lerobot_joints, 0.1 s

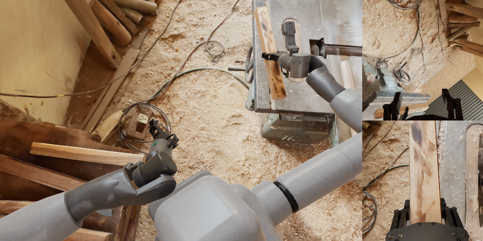R joints 77 94 -97 -89 108 27 -22, 454 -621 83, 61 -29 -73, -41 -91 2, 49. L joints -124 30 90 -125 34 -63 -51, 322 -28 277, 49 -28 -82, 86 28 42, 71. Camera 118 29 1003, 27 -16 -95, -50 -87 0
{"right_j1.pos": 77.3, "right_j2.pos": 94.0, "right_j3.pos": -96.6, "right_j4.pos": -89.2, "right_j5.pos": 107.8, "right_j6.pos": 26.9, "right_j7.pos": -21.9, "right_grip.pos": 68, "left_j1.pos": -124.1, "left_j2.pos": 29.5, "left_j3.pos": 89.6, "left_j4.pos": -124.5, "left_j5.pos": 34.1, "left_j6.pos": -62.8, "left_j7.pos": -51.1, "left_grip.pos": 98}

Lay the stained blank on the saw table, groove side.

{"right_j1.pos": 80.2, "right_j2.pos": 95.6, "right_j3.pos": -101.0, "right_j4.pos": -87.4, "right_j5.pos": 111.8, "right_j6.pos": 27.8, "right_j7.pos": -26.7, "right_grip.pos": 10, "left_j1.pos": -124.1, "left_j2.pos": 29.5, "left_j3.pos": 89.6, "left_j4.pos": -124.5, "left_j5.pos": 34.1, "left_j6.pos": -62.8, "left_j7.pos": -51.1, "left_grip.pos": 100}
